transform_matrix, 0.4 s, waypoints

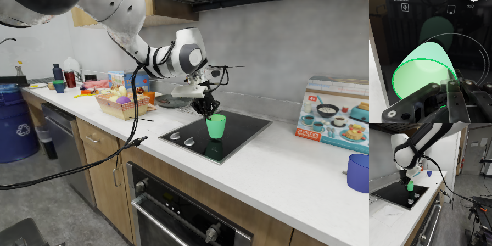R 786 39 70, 24 -12 -96, -1 99 -13, 4. Camera 159 -368 350, 71 60 -37, 65 -76 -1
matrix: -0.970 -0.011 0.244 0.786 -0.043 0.991 -0.125 0.039 -0.241 -0.131 -0.962 0.070; gripper: 0.004

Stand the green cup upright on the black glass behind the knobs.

matrix: -0.970 -0.010 0.245 0.793 -0.039 0.993 -0.114 0.042 -0.242 -0.121 -0.963 0.060; gripper: 0.000
